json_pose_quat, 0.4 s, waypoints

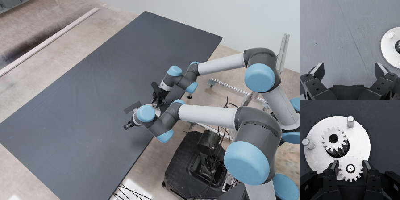R 749 66 41, 23 37 -90, 84 -54 0, 40. L 747 301 132, 42 -15 -90, -35 -94 0, 85. Camera 368 709 1081, 33 -50 -80, -84 -55 0
{"right": {"position": [0.749, 0.066, 0.041], "rotation": [0.110, -0.855, -0.467, -0.197], "gripper": 0.040}, "left": {"position": [0.747, 0.301, 0.132], "rotation": [0.038, 0.958, -0.172, 0.225], "gripper": 0.085}}

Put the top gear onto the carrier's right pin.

{"right": {"position": [0.749, 0.066, 0.039], "rotation": [0.109, -0.855, -0.467, -0.200], "gripper": 0.057}, "left": {"position": [0.746, 0.302, 0.132], "rotation": [0.038, 0.958, -0.174, 0.224]}}
